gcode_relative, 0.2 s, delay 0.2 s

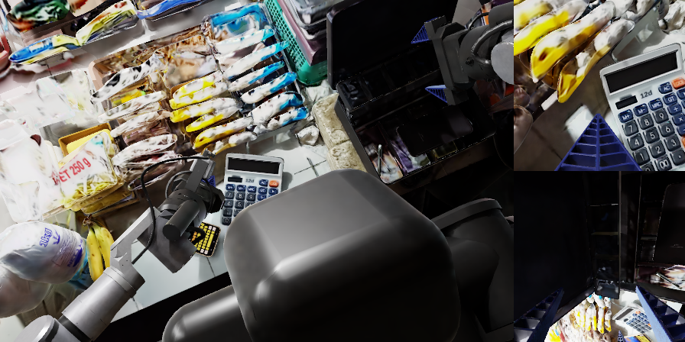R 325 -435 299, 39 4 -92, -92 0 -39, 96. L 327 46 68, 42 -48 -77, -75 -67 1, 0. Camera 110 23 1158, 17 -7 -98, -40 -92 0

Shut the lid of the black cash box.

T1 G91 G1 X47.2 Y16.6 Z15.1 A-0.5 B-6.0 C0.0 S96.8
